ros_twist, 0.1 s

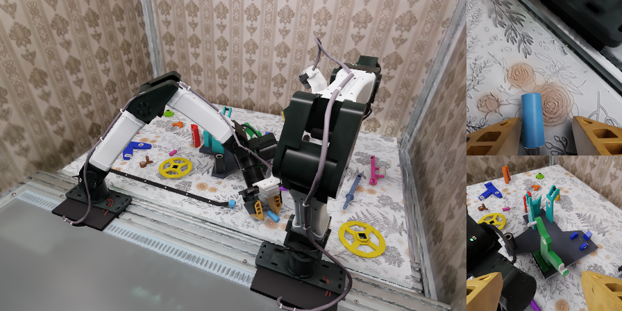R 267 -202 274, 41 79 -45, 89 -46 0, 63. L 130 -189 16, -46 -57 -69, -78 62 0, 41. Camera -405 -304 598, 76 31 -58, 38 -92 0

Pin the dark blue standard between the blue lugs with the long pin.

right_twist: {linear: {x: 0.000, y: 0.000, z: 0.000}, angular: {x: 0.00, y: 0.00, z: 0.00}}
right_gripper: {position: 0.064}
left_twist: {linear: {x: -0.006, y: 0.002, z: -0.001}, angular: {x: 0.00, y: 0.00, z: 0.00}}
left_gripper: {position: 0.040}
